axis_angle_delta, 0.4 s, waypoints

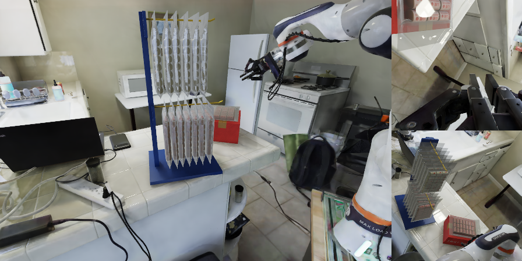R 579 -395 294, 81 13 -57, 53 27 80, 16. Camera 264 652 466, 46 -78 -42, -86 -51 0

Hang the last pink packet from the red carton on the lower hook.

position: -2.9 -1.5 -14.3; rotation: 0.52 -0.84 0.15 30.3; gripper: 1.6
